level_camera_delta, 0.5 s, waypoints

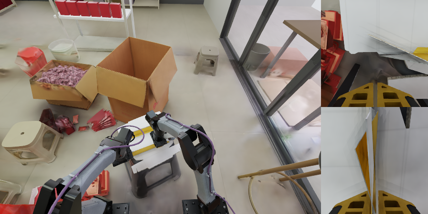R -1 819 390, -5 100 -3, 39 -1 -92, 3. L -182 777 289, -8 98 20, 92 0 39, 0. Camera 1345, 1 77 63, 100 -2 0

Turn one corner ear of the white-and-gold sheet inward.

R501498500500499499497 L504543509499504499500
